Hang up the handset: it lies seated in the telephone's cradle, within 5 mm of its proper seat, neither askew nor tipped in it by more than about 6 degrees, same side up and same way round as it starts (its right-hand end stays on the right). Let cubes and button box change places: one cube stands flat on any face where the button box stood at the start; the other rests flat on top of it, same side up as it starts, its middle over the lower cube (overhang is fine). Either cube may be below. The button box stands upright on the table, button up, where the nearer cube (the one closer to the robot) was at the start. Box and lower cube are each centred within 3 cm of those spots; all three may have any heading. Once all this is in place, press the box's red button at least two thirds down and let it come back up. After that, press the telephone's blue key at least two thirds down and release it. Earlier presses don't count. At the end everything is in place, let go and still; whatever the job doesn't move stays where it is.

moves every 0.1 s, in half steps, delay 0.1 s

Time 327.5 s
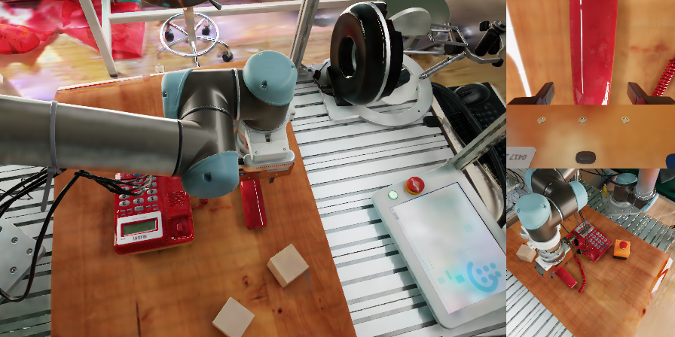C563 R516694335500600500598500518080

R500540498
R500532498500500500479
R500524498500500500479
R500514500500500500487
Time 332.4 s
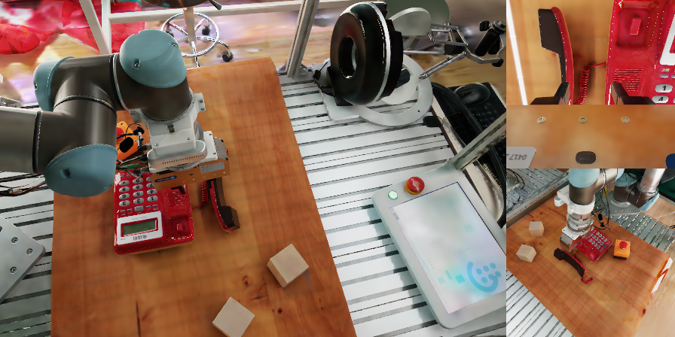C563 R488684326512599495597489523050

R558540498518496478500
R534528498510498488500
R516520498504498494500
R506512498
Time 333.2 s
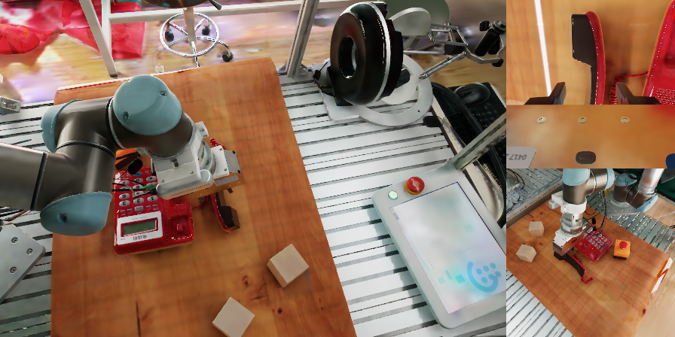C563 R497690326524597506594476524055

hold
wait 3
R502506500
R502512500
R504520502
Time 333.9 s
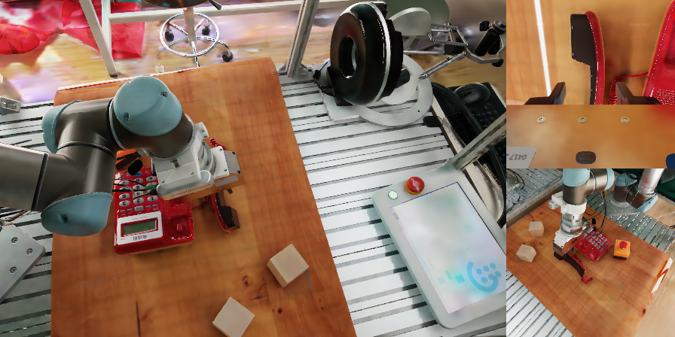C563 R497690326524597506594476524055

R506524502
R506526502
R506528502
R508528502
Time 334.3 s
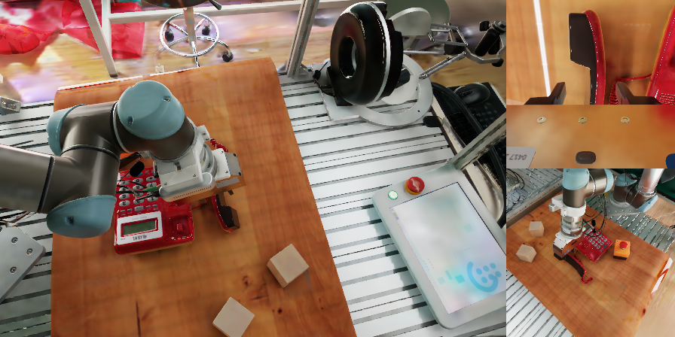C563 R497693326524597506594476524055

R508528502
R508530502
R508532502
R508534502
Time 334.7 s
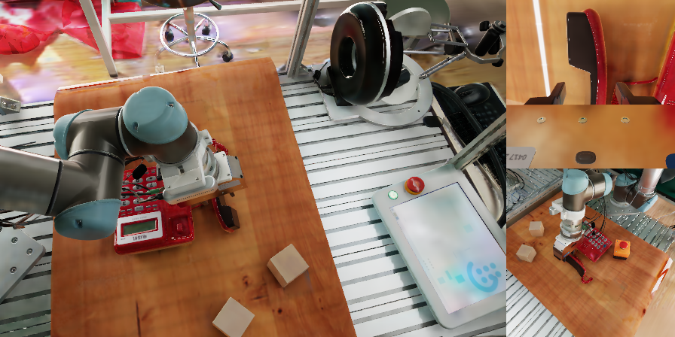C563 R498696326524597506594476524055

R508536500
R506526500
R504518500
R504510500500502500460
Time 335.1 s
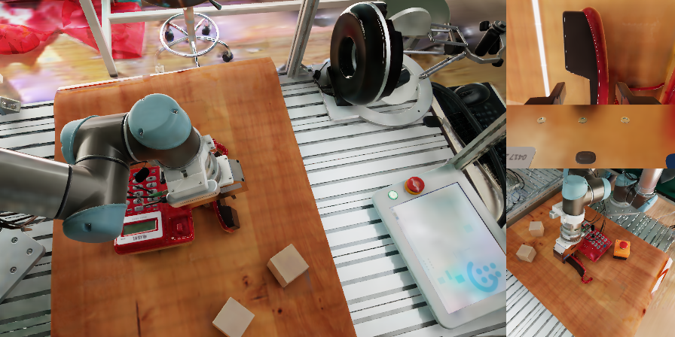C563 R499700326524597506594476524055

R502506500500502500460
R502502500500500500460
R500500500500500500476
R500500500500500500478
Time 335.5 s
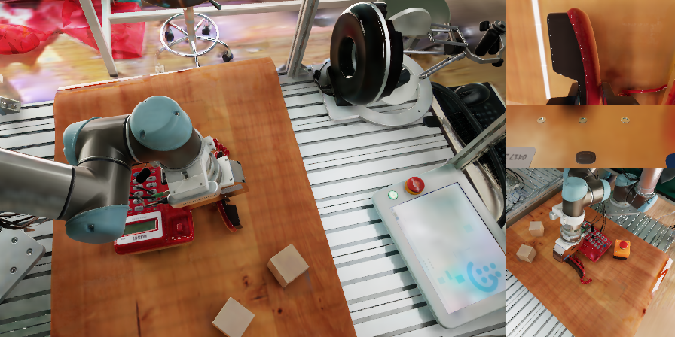C563 R499701326524597506594476524022

R500500500500500500479
R500500500500500500479
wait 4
R500488500500502508490
R500476500498504514490
R502464500496510542490
R504454502492516568490
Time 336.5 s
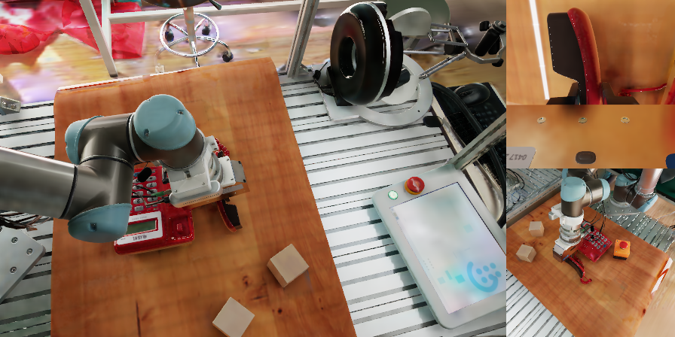C563 R499700326521598505595478523022

R508452504489522594490
R510452506487528610490
R514458508485530620490
R518464508485532626490
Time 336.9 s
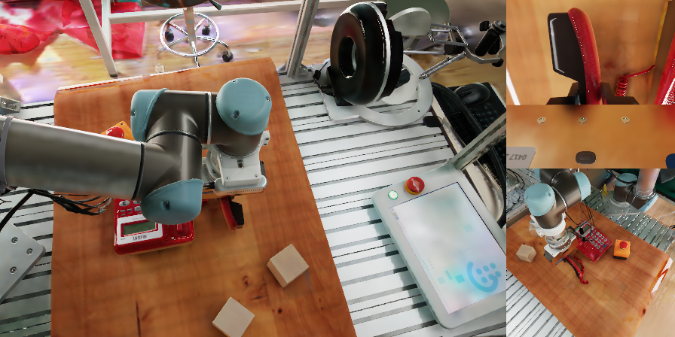C563 R501696327487599502598512515022

R524474510485532630490
R530482514485532630490
R528496512487528614490
R524510510489524596490
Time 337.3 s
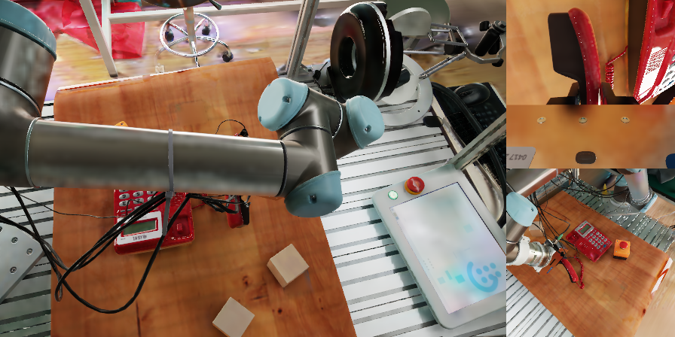C563 R504693328442582501582558502022

R514514508490518568490
R504512504494512544490
R498508502496506524490
R498502500498504512490
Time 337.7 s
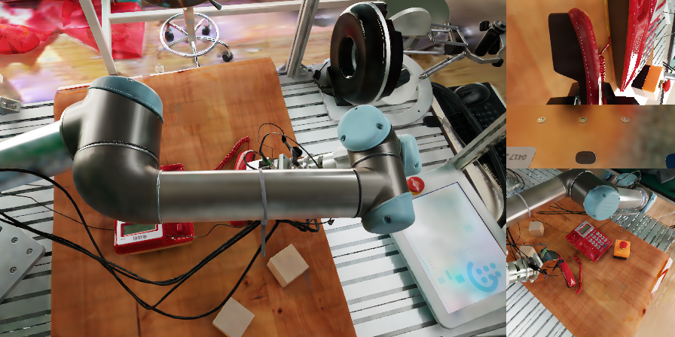C563 R507694329420560503559580493022

R498500500500502506490
hold
hold
hold
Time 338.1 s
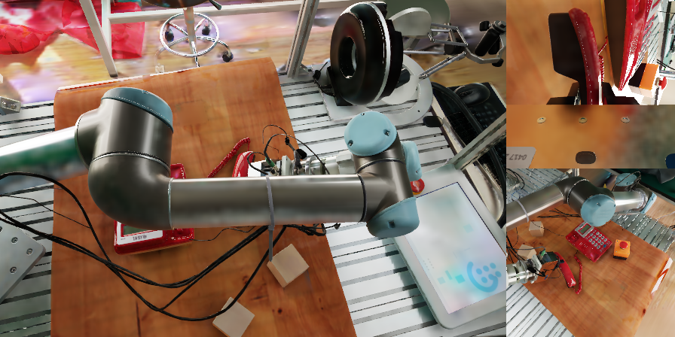C563 R507695329418556504556582492022

hold
hold
hold
hold
R502502500
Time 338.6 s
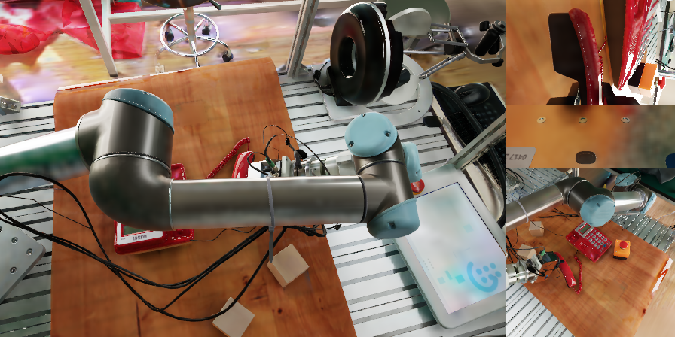C563 R507695329417556504556583492022

R502502500
R502504500
R500506500
R500506500
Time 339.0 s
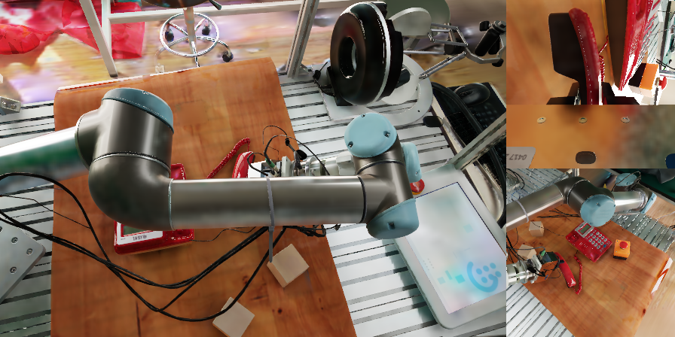C563 R507695329417556504556583492022

R500506500
R500506500
R500506500
R500506500
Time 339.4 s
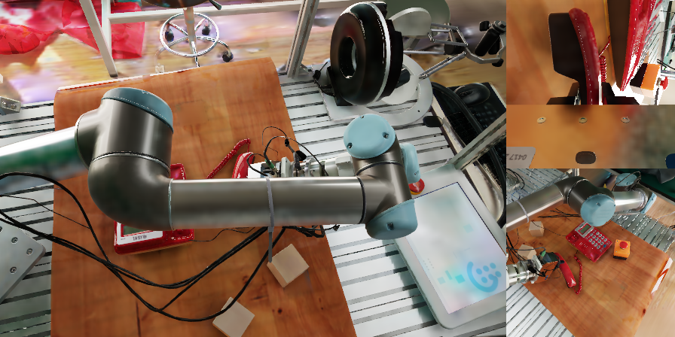C563 R507696329417556504556583492022

R500500500
hold
R500498500
R500496498
R500496498
R500496498500500500514
R500498500500500500505
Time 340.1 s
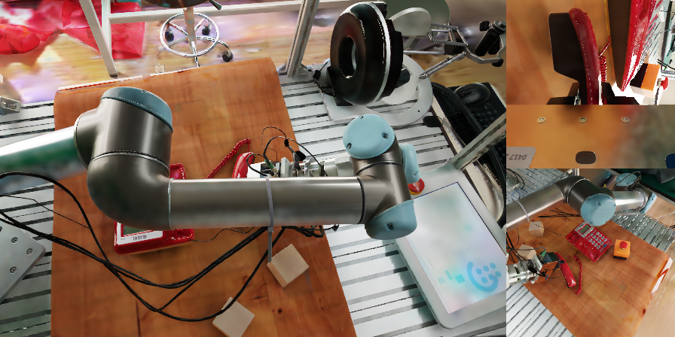C563 R507696329418556504556582492022

R506498498
R512500498
R516500498
R520506498
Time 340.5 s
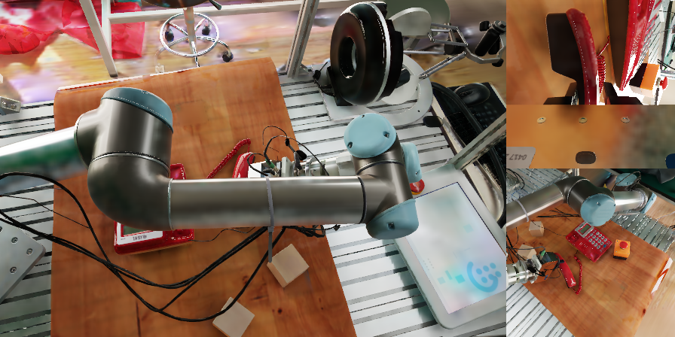C563 R507696329418557504556582492026

R520506498
R520506498500500498500
R516508498500500494509
R514508498498500490509
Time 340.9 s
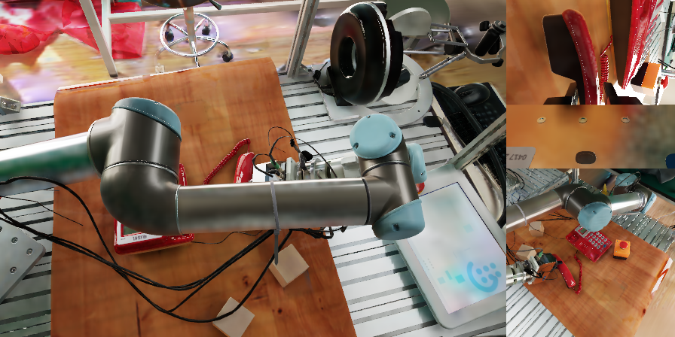C563 R510696329418557504557582492028

R518508498498500480515
R520504498498500472510
R526502498496500460513
R530502498496500450508
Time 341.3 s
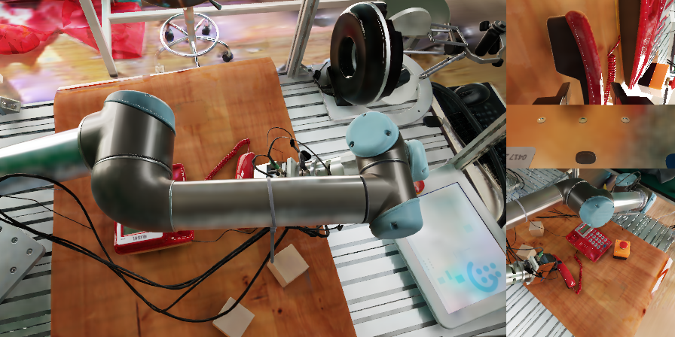C563 R512697328422563504562578492045

R530498500494500438515
R530494500494500430511
R522484504494500420519
R512476510493500412513
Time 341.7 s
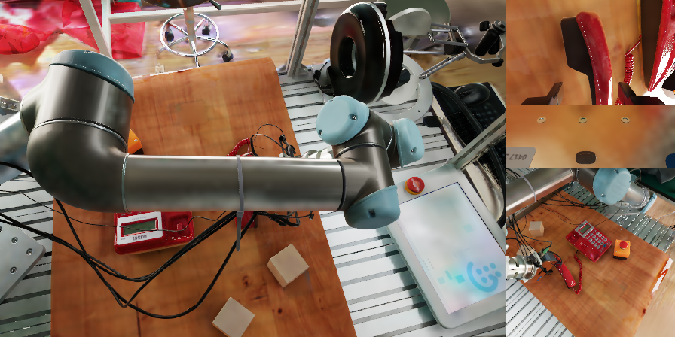C563 R516697328439580502579560491062

R500470520493500410514
R490466528493500408507
R482472532498498418505
R478480534502494426500
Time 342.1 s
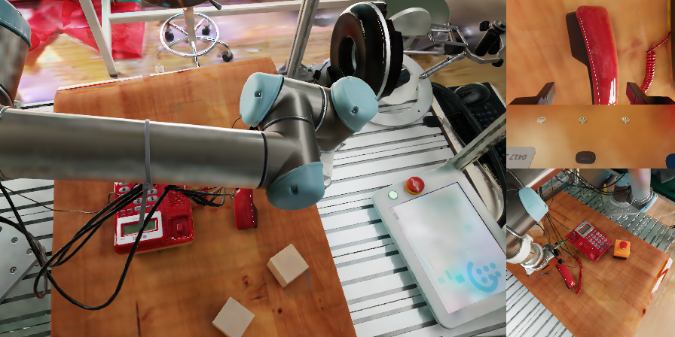C563 R517693330472596500596527489078

R482488526502494448500
R488492518502496466500
R492496510502498482500
R496498506500498490500
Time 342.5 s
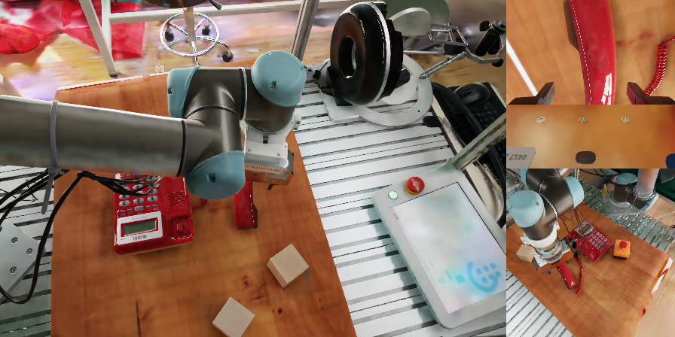C563 R515691333497600500600503492079

hold
hold
hold
hold
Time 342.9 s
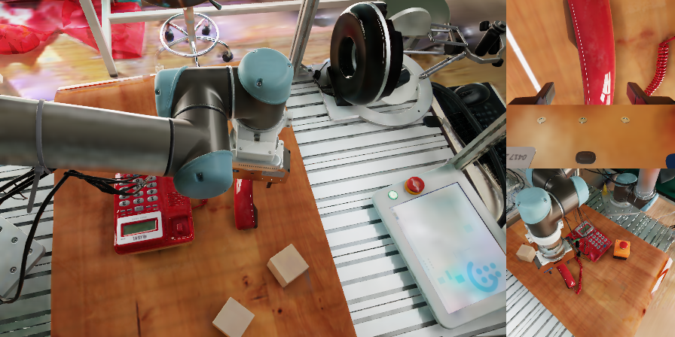C563 R514691334500600500600500492079

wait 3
R500506500500492502500
R500512502500482502500
R500520502500482502500
R500526502500486502500
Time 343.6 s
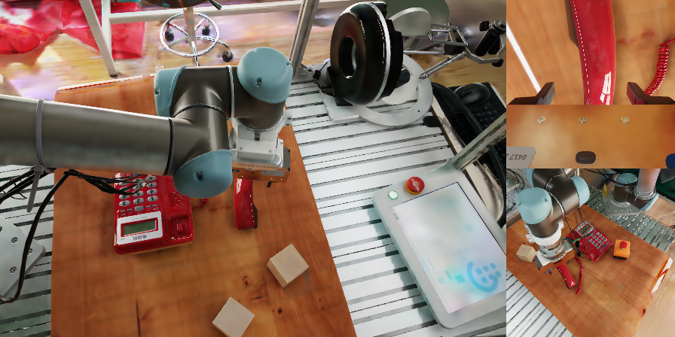C563 R514691334500600500600500495079

R502532502500492500500
R502538500
R502542500
R502546500
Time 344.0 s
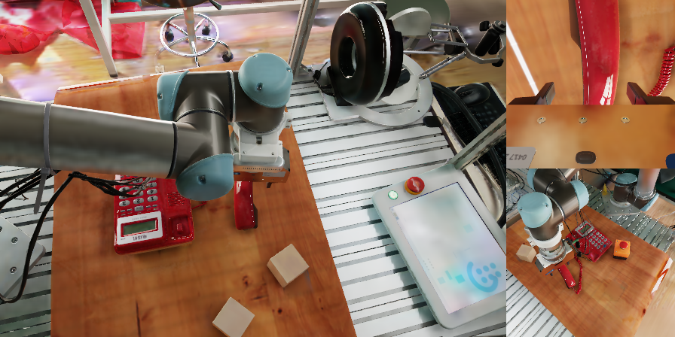C563 R514694334500600500600500500079

R502544500
R502542500
R506528500
R510512500
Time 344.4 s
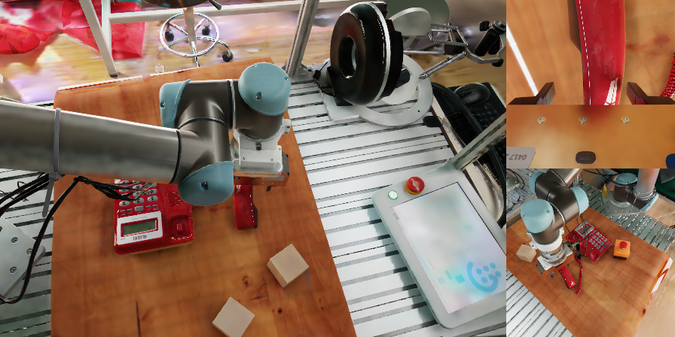C563 R515699334500600500600500500079

R514500500
R516490500
R518486500
R518484498
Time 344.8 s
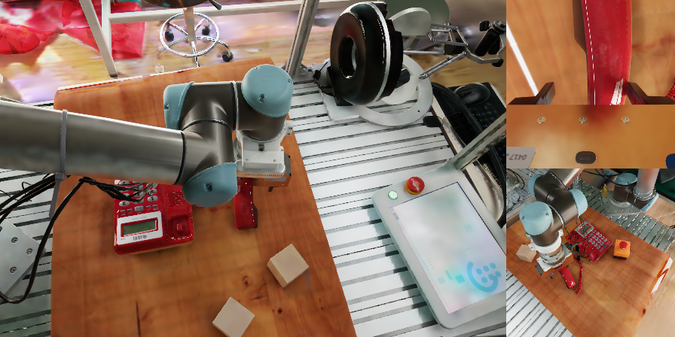C563 R516700334500600500600500500079

R518484498
R518482498
R514488498
R508492498
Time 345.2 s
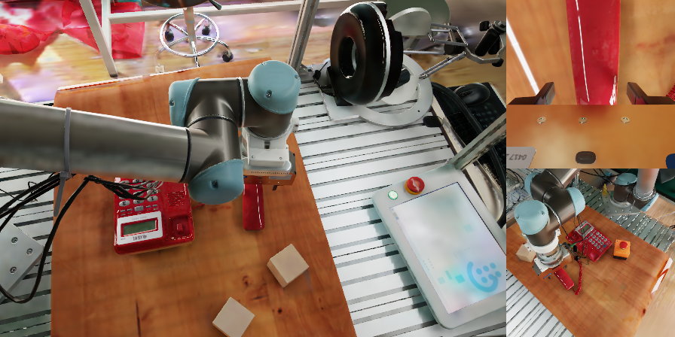C563 R518697334500600500600500500079

R504496498
hold
hold
hold
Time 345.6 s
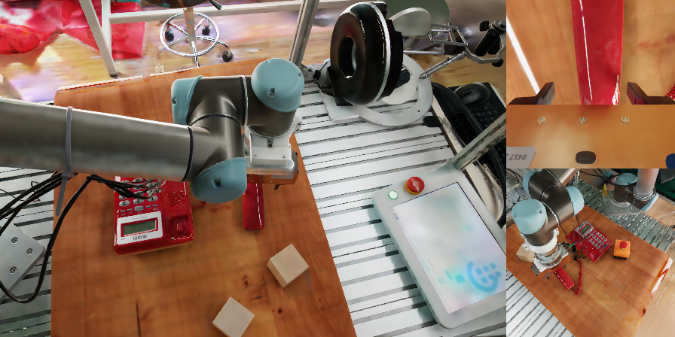C563 R519696334500600500600500500079

hold
R496516498500496502500
R492528498500492500500
R486526498500488500480
R484522498500486500480
R486514498500490500460
R490506498500492500460
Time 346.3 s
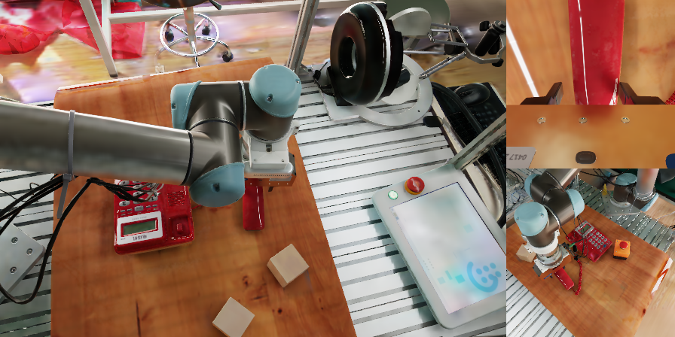C563 R518700334499600500600501504056

R496500500500496500460
R496498500500498500460
R498498500500500500460
R498498500500500500460
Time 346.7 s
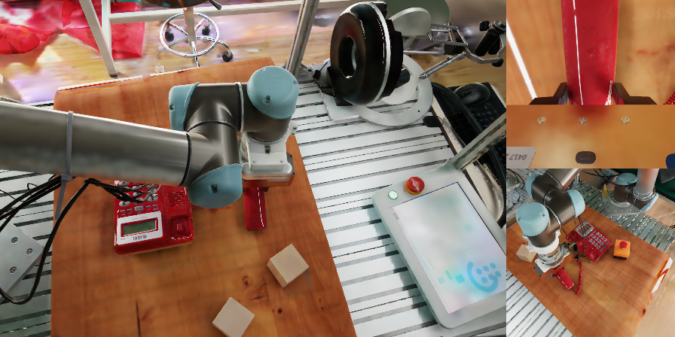C563 R517700334500600500600501506048

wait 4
R496478500
R494456500
R464422492498496498490
R436394486494494498490
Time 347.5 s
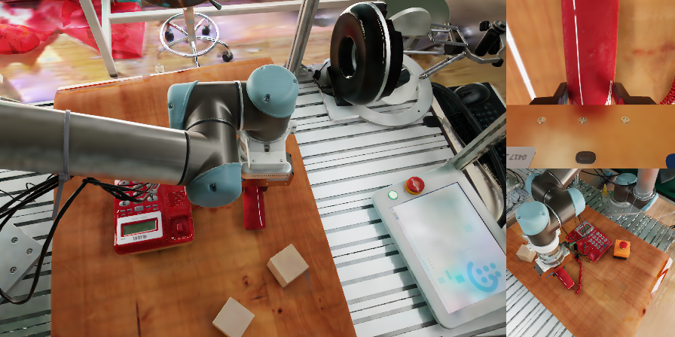C563 R516698334499600500600501506048

R388394475488486496490
R344402465480480496490
R314424459476476496490
R294444453474474496490
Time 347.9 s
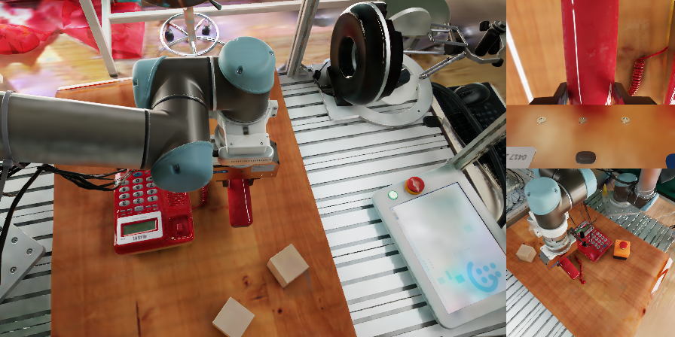C563 R505686331500600495599500511048

R308480457478478496490
R328510461482484498490
R378536473488490498490
R422550482494494498490
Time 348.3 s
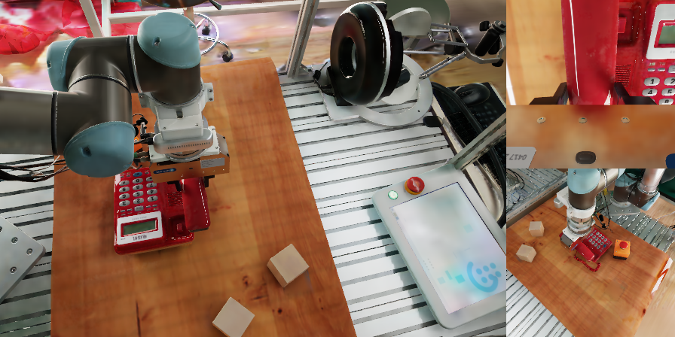C563 R482682326502599486598501520048

R458542490
R480530496
R492518498
R496508500
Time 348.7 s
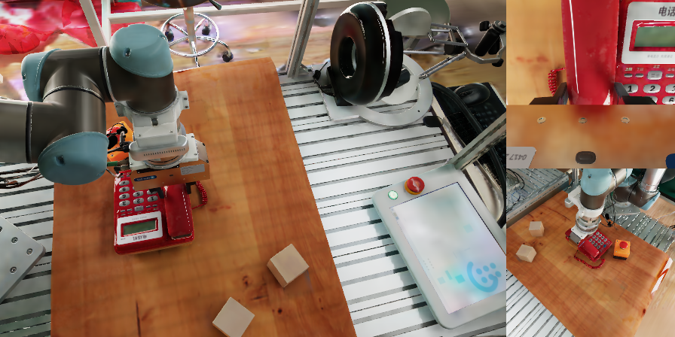C563 R474687324503599484598501522048

hold
hold
hold
R502496500
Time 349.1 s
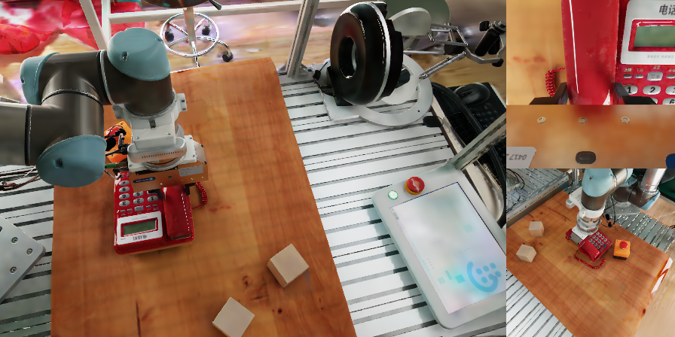C563 R474688324503599484598500522048

R502496500
hold
hold
hold
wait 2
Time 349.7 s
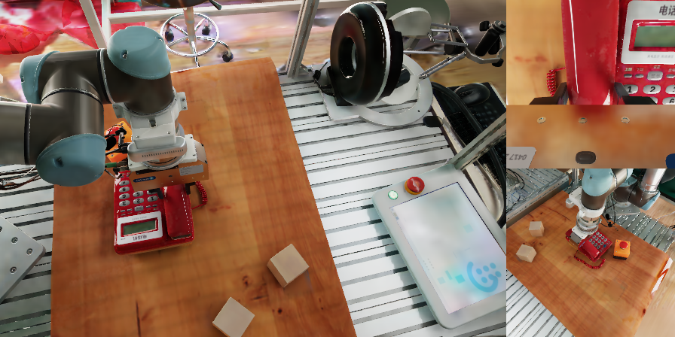C563 R474688324504599484598500522048

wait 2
R500504500
R500506500
R500508500
R500510500
R500510500
R500510500
R500510500
R500510500
